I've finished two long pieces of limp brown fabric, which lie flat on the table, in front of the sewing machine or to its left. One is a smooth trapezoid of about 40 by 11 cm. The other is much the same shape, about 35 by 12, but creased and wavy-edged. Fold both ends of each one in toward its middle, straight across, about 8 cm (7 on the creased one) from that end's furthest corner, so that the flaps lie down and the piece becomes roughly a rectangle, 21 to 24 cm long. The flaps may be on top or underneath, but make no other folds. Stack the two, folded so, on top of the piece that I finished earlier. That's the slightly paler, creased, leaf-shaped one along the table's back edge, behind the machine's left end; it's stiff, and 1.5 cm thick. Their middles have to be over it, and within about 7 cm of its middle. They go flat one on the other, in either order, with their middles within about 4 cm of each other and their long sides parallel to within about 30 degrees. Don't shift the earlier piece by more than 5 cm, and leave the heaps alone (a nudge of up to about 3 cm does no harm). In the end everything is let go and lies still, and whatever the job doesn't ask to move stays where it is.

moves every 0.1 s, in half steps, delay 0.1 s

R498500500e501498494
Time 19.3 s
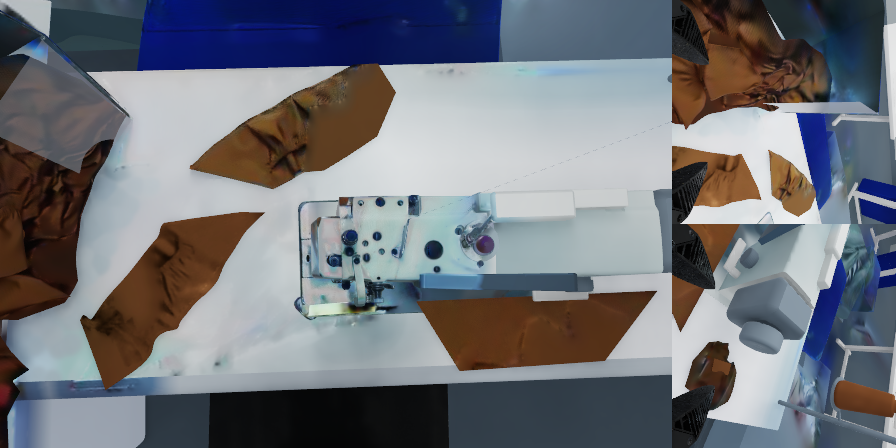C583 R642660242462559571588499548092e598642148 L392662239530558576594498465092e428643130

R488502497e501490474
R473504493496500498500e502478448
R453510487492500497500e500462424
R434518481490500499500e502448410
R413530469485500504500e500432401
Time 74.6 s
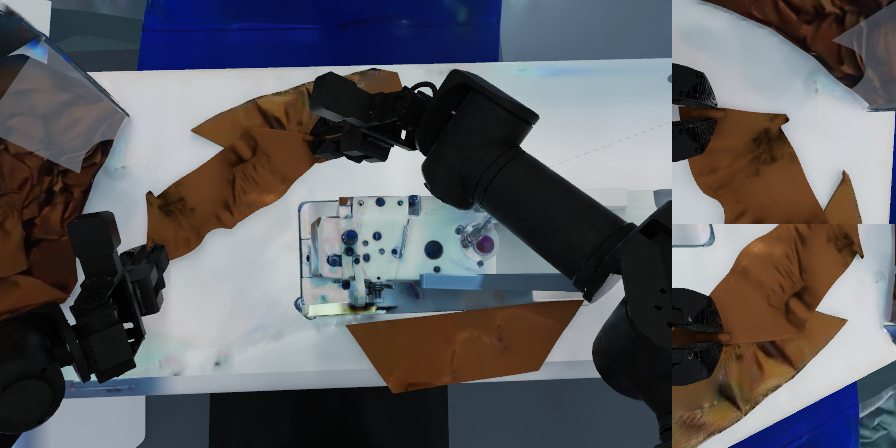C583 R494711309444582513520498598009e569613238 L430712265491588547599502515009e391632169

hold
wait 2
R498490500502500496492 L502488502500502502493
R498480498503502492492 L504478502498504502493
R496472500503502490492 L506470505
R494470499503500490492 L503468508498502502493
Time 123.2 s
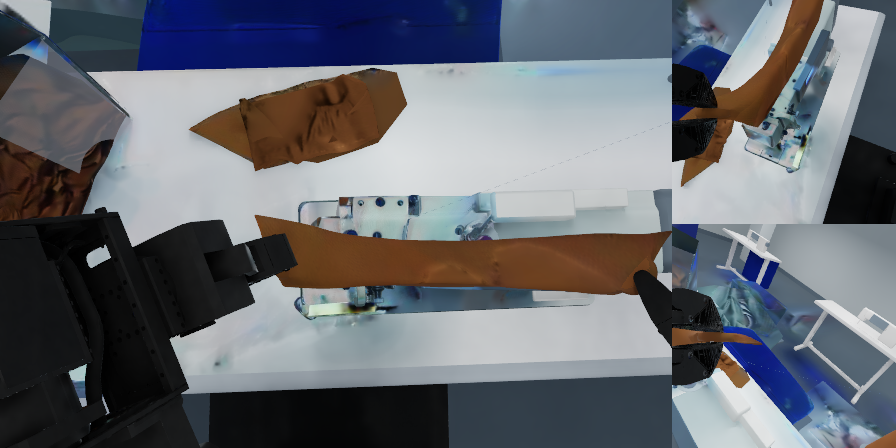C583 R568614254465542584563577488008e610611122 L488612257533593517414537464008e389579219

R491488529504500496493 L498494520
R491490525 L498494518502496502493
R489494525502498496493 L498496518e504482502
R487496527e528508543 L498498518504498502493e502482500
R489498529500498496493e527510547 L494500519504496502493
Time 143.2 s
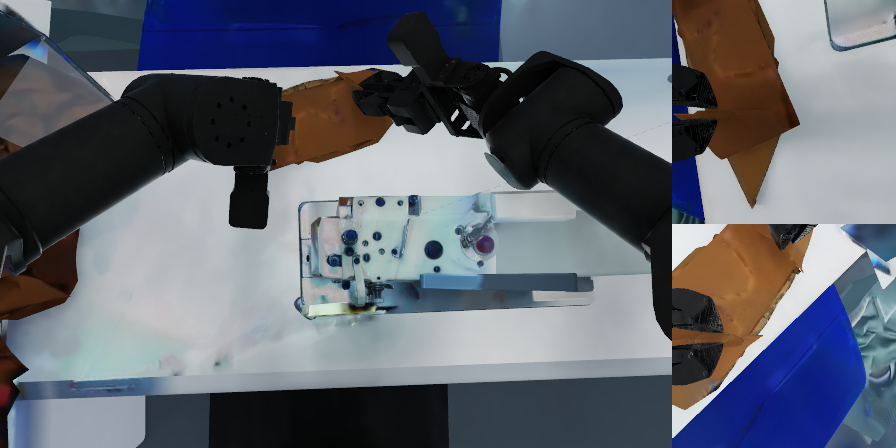C583 R512702326445576535559506580008e575596243 L476700314493595531401490508008e432593243

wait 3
R500500500500500500521 L500498500500500500521
R500500500500500500521 L500498500500502500521
R500500500500500500517 L502500500500502500518
R500500500500500500507 L500500500500500500508
hold
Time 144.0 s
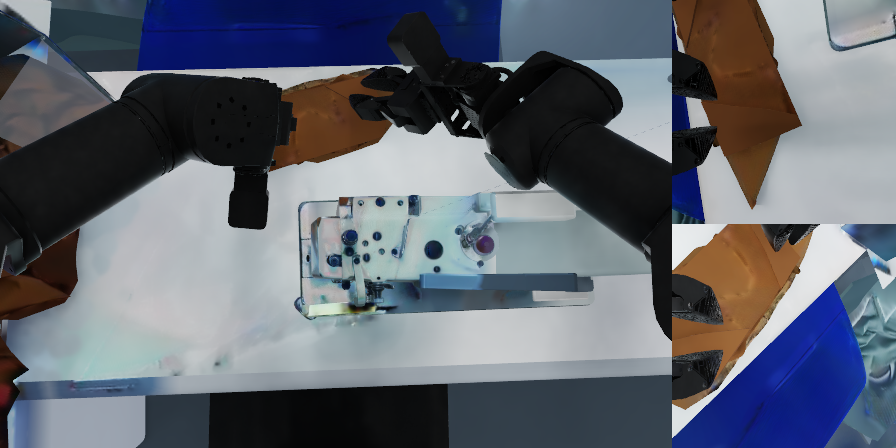C583 R512702326445576535559506580026e575596243 L476700314494595531401491508027e432593243

hold
hold
hold
R504488500 L498488500
R506476501 L494476499
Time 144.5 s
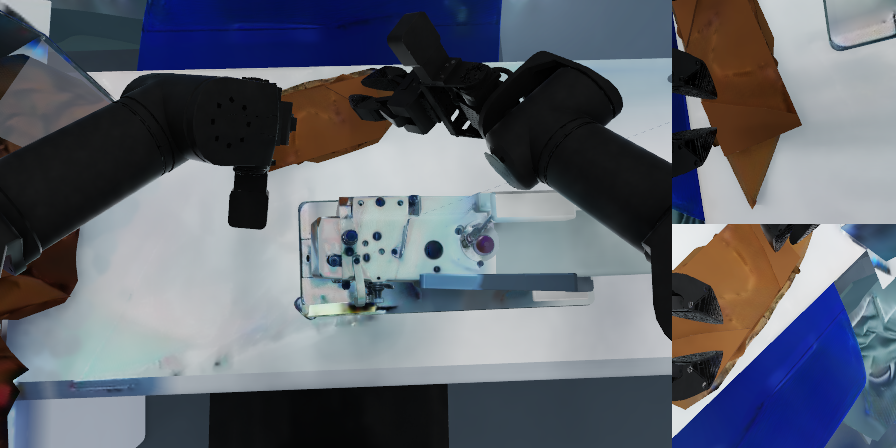C583 R512702326445576535559506580027e575596243 L475700314493595531401490508028e432592243

R506468503 L490470499
R504468502 L490470499
R504468500 L492470497
R504468502 L492468497
R504468502 L492470497
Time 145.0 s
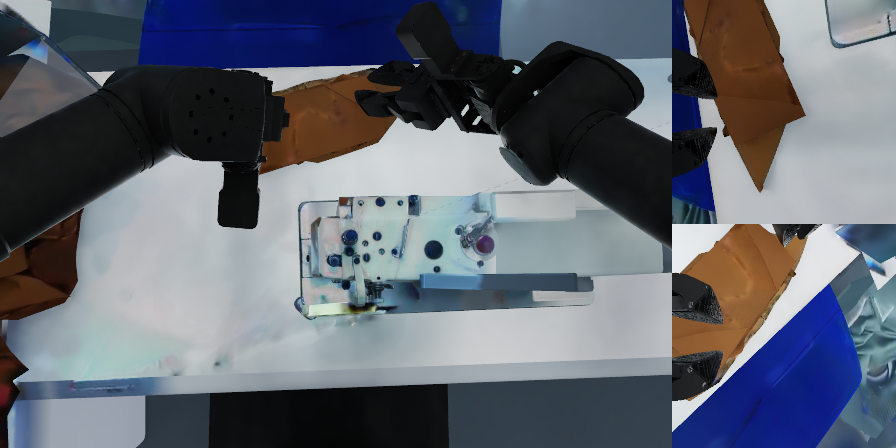C583 R514695326446576535559506580027e579591243 L473694313493595531401490508028e428589242

R508474503 L484476496
R512480503 L479482494
R516484502 L473486493
R516486500 L473488493
R516488500 L471488493
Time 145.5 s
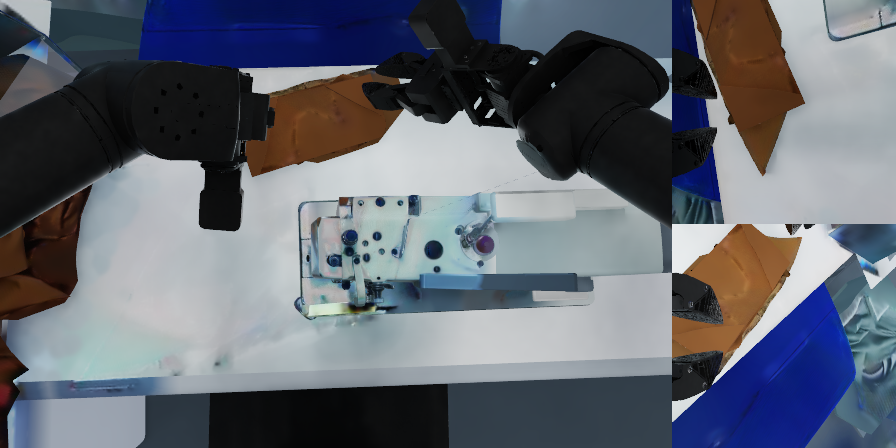C583 R517690327445576535560506580027e582587243 L469689312494595531401491508028e422585241

R516488500 L471488493
R516488500 L473488493
R516490500 L474490495
R514492499 L477490493
R512492497 L479492494
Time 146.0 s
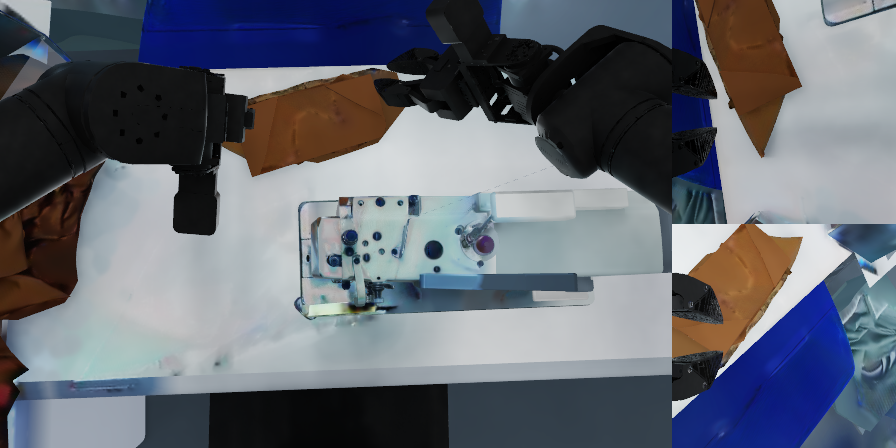C583 R521687327445576535560506580027e585585242 L463686311494595531401491508028e416583239

R512492499 L481492494
R510492499 L480492496
R510492499 L482494496
R508494499 L484494496
R508496499 L486496497
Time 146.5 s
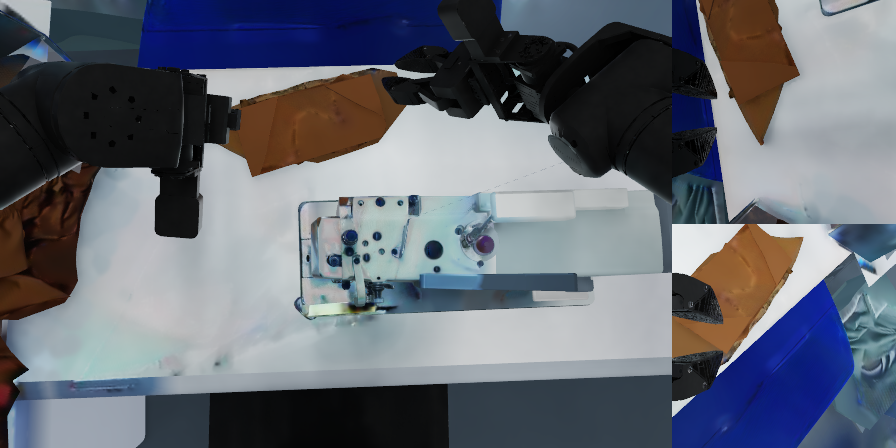C583 R524685327445576535560506580027e587583241 L458684309494595531401491508028e412582237

R506496499 L488496497
R506496499 L488496497
R506496499 L488496497
R506496499 L490496497
R506496499 L490498497
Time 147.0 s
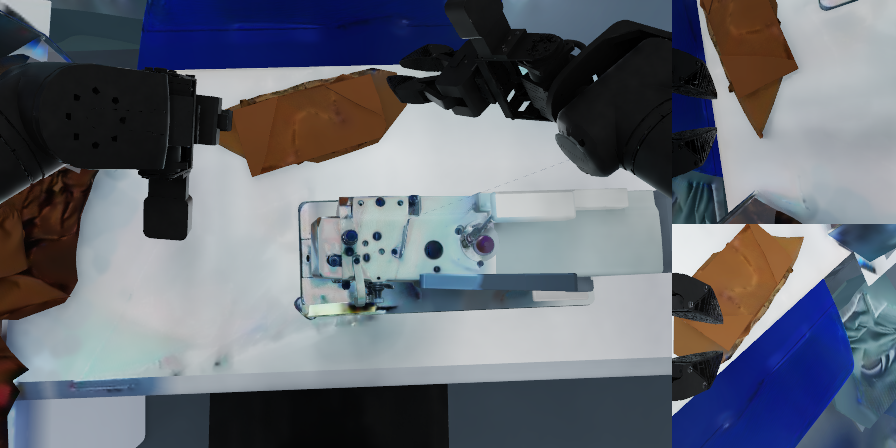C583 R525685327445576535560506580027e588582241 L456683309494595531401491508028e410581236

R504496498 L490498497
R504496498 L490496497
R504496498 L490496497
R506496499 L490496497
R506498497 L490498497
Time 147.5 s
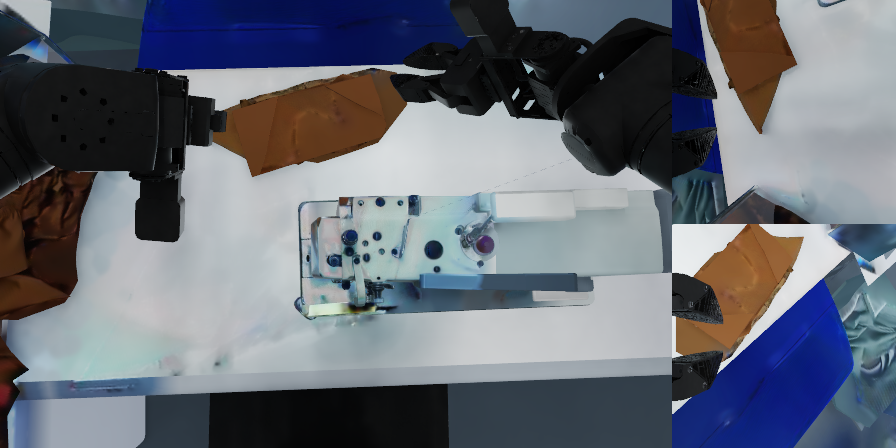C583 R526683327445576535560506580027e588582241 L454682308494595531401491508028e409580235

R506498499 L490498497
R504496498 L490498497
R504496498 L492498497
L496498500
hold
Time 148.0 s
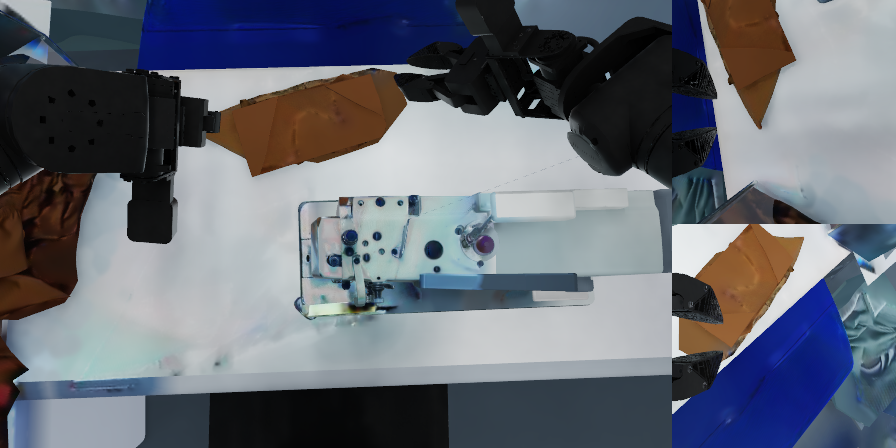C583 R527683327445576535560506580027e589581240 L452682308494595531401491508028e408580235

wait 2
L495510508502500500500
L493520513502502498500
L492526515502500498500
L492526515502500498500
L494526515504502496500
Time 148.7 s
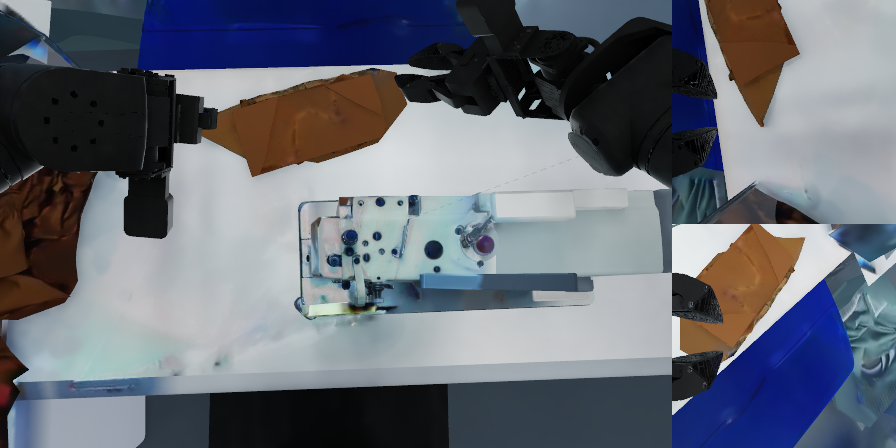C583 R527683327445576535559506580027e589581240 L451685311495594533401492509028e408582235

L492526515
L495524513502500498500
L494524515502500498500
L494524515502500496500
L492526517504500496500
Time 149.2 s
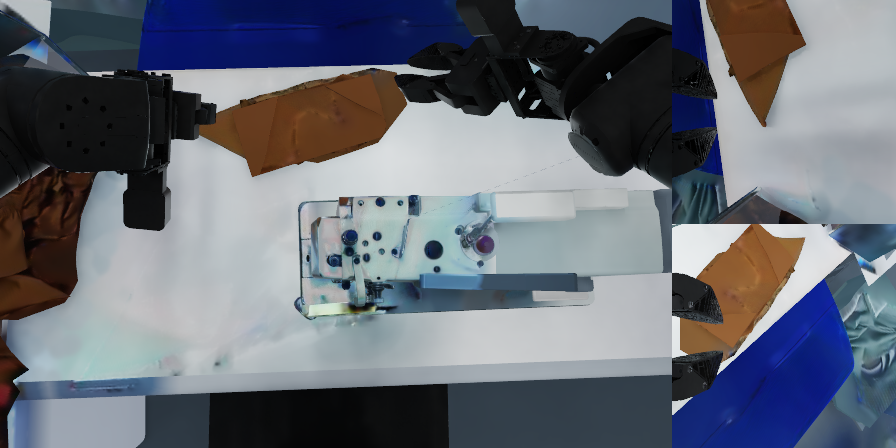C583 R527683327445576535559506580027e589581240 L450690314498594535401494510028e409585235

L492526517
L494526515502502498500
L494526517502502496500
L494524515
L493524513504500498500
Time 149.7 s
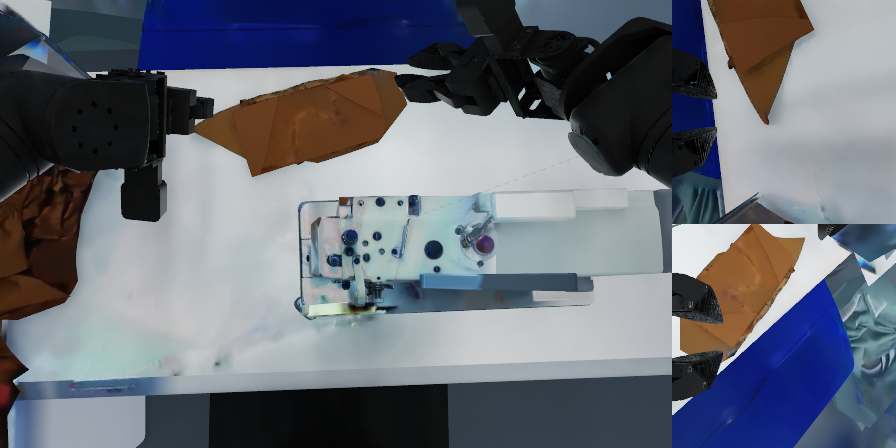C583 R527683327445576535559506580027e589581240 L447697319501593538401497510028e411589236

L496524516
L493526513502500496500
L494526517
L492526517504500498500
L494526517504502498500
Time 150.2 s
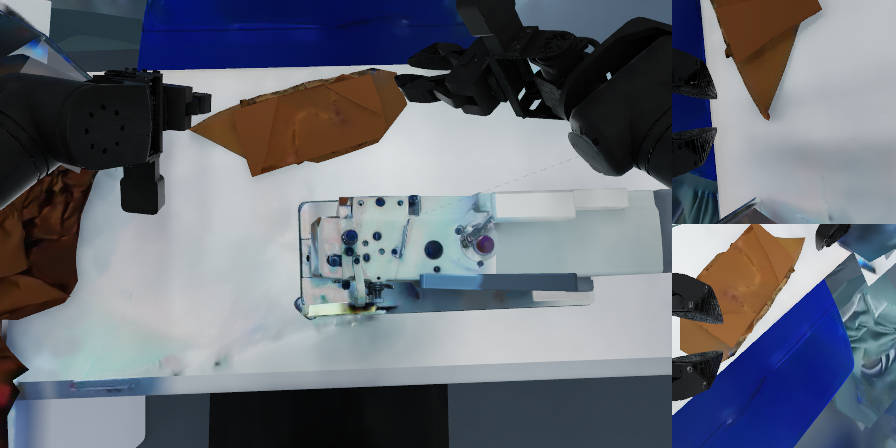C583 R527683327445576535559506580027e589581240 L446702323503591540401499511028e414592237

L495524513502502498500
L497526508
L500530504
L502534500
L500528500
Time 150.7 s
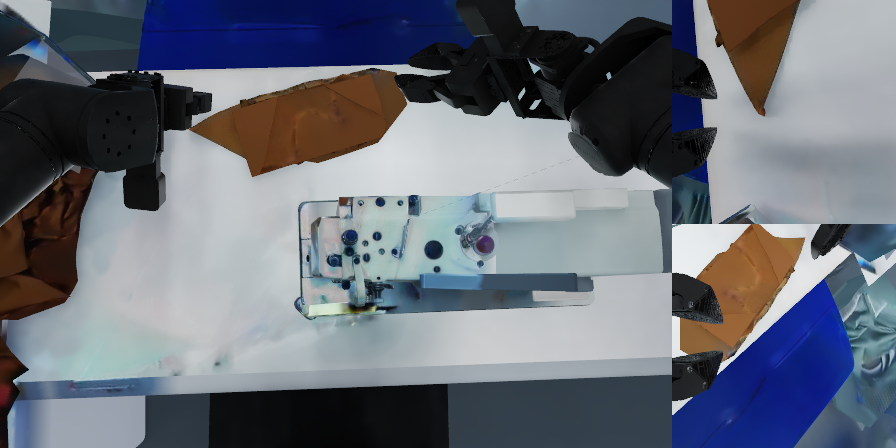C583 R527683327445576535559506580027e589581240 L445708325505591542401500512028e417596237

L502524496
L501524494
L502516484
L503508474
L501502468
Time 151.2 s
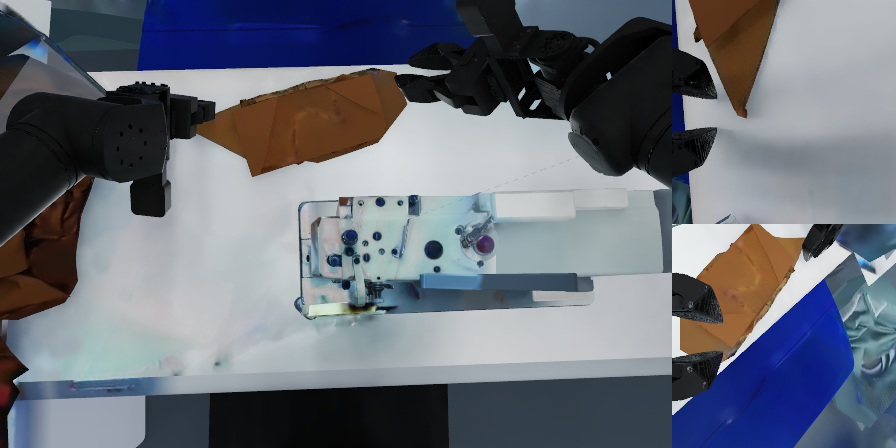C583 R527683327445576535559506580027e589581240 L445713323504591542401499512028e417599237

L501498470
L503498472
L505498472
L504498480
L504498480
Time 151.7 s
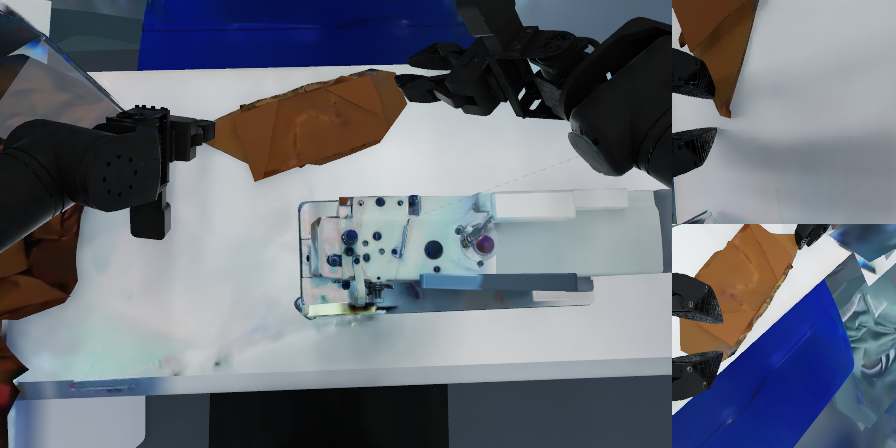C583 R527683327445576535559506580027e589581240 L445714316504591541401499512028e411598234

L503498476
L503500470
L502500480
L500486496
L499474506
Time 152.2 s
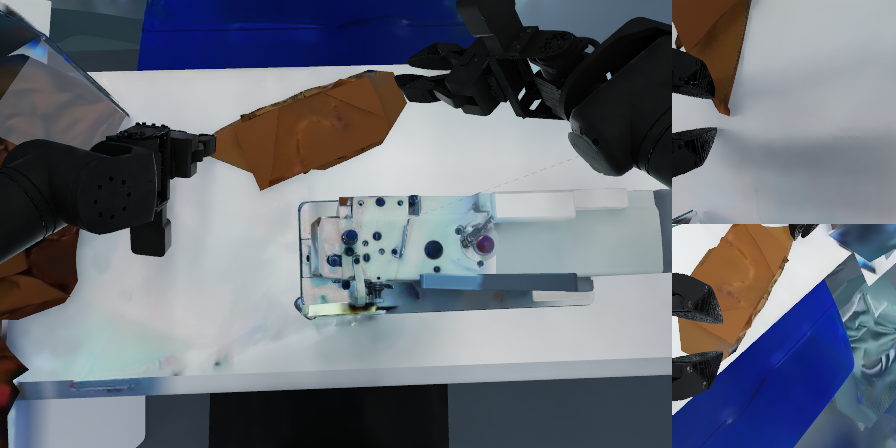C583 R527683327445576535559506580027e589581240 L446713310505591541401500512028e406597232

L499468508
L502476504
L502476502
L500472500
L502468502
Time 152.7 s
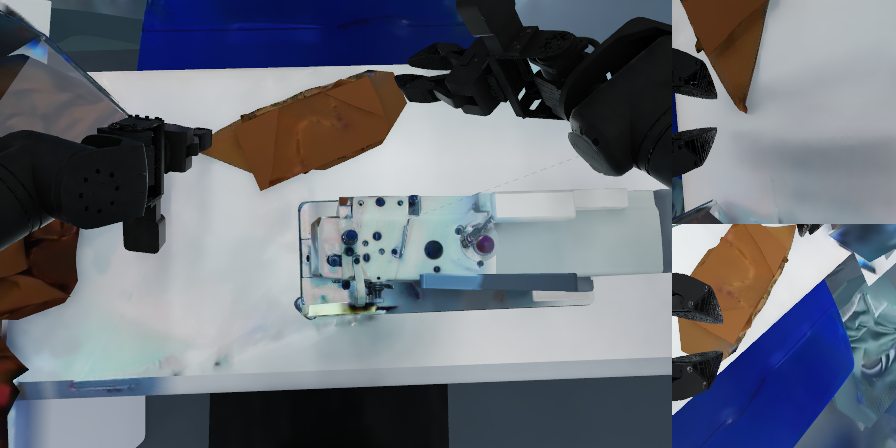C583 R527683327445576535559506580027e589581240 L445707311504591542401499512028e405594231

L502466502
L502468500
L500468502
L502468502
L502478502
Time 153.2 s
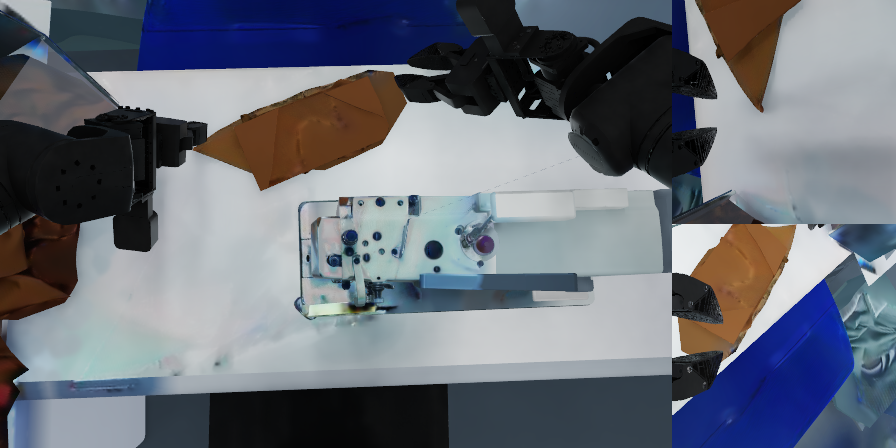C583 R527683327445576535559506580027e589581240 L445699312504591542401499512028e402589230

L502478500
L500474498
L502468500
L504466500
L502468498
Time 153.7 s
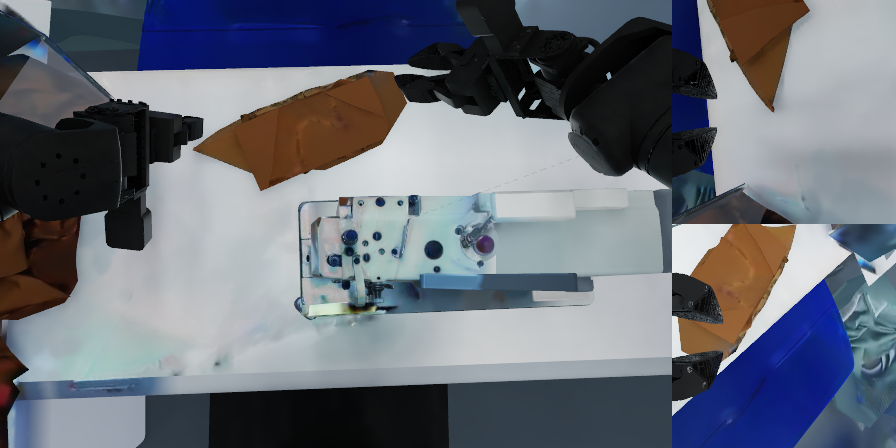C583 R527683327445576535559506580027e589581240 L445694311504591542401499512028e400586229

L502466500
L502466500
L502470500
L502484500
L502494500
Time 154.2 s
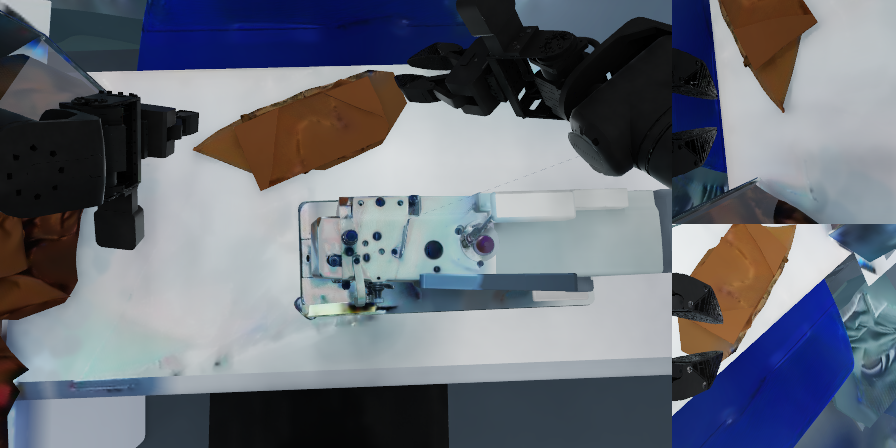C583 R527683327445576535559506580027e589581240 L445687311504591542401499512028e399583228

hold
hold
hold
hold
hold
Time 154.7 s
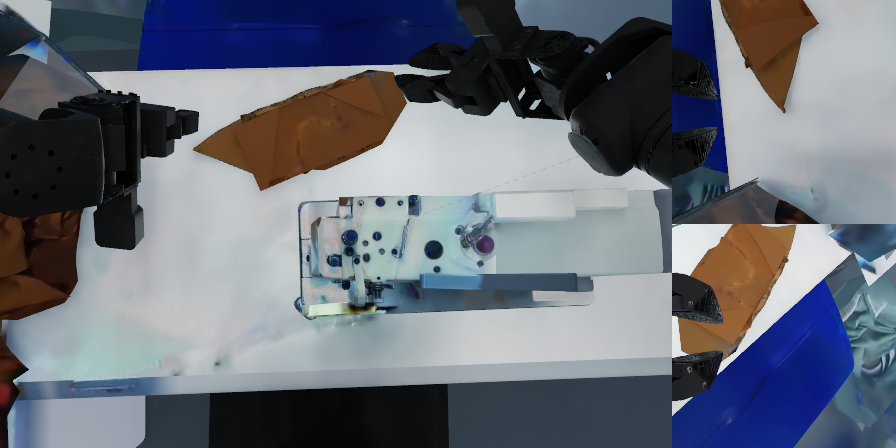C583 R527683327445576535559506580027e589581240 L445687311504591542401499512028e398583228

hold
hold
hold
hold
hold
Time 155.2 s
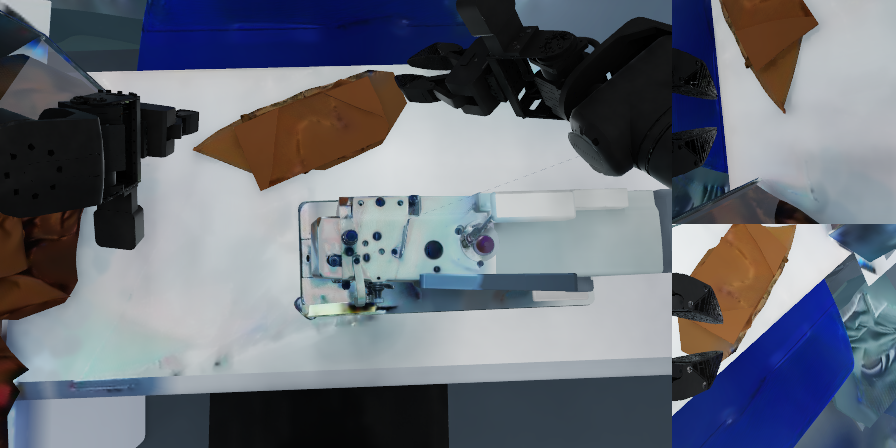C583 R527683327445576535559506580027e589581240 L445687311505591542401500512028e398583228

hold
hold
hold
hold
hold
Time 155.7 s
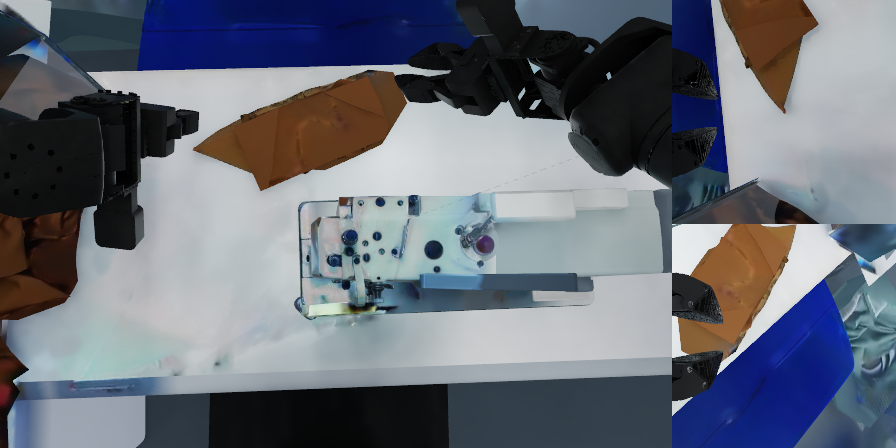C583 R527683327445576535559506580027e589581240 L445687311505591542401500512028e398583228

done
